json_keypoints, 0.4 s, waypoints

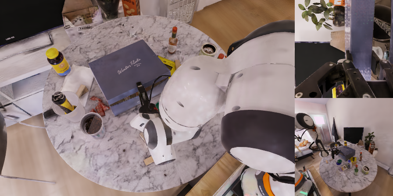R 586 80 156, 90 -40 -15, -15 3 -99, 31. Camera 240 320 884, 35 -28 -89, -65 -76 -1
{"arm": {"points": [477.0, 128.1, 173.1, 589.4, 79.5, 180.8, 581.8, 80.8, 130.3]}}

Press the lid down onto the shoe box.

{"arm": {"points": [478.2, 128.2, 171.2, 587.9, 79.3, 162.6, 584.8, 79.9, 142.8]}}
